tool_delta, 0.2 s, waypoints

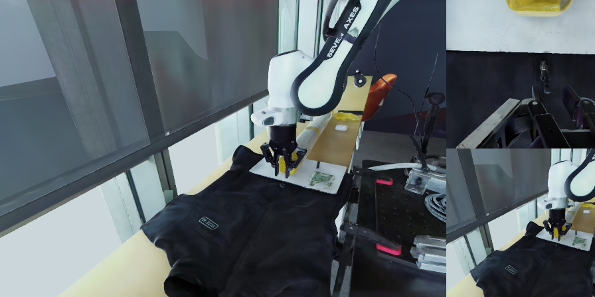R 153 364 586, 0 100 0, 84 0 -55, 31. Camera 444, -4 41 91, 100 9 0

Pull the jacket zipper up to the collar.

R501501501500500499499
